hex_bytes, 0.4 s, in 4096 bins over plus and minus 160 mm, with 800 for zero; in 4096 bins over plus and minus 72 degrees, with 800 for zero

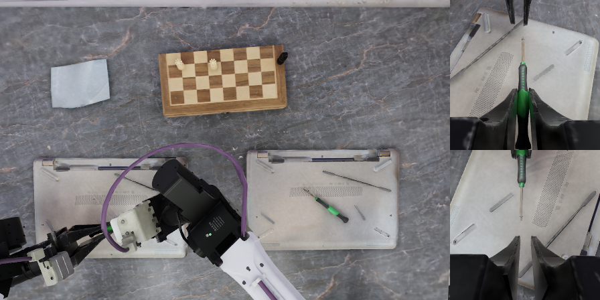R -148 662 -150, -77 57 -27, -34 0 94, 14. L -251 666 -191, 90 27 33, 34 0 -94, 12. Camera 739, 0 100 -3, 100 0 0

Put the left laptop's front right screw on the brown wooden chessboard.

88D7E08C68008017FDD7F800800800800800800FFF
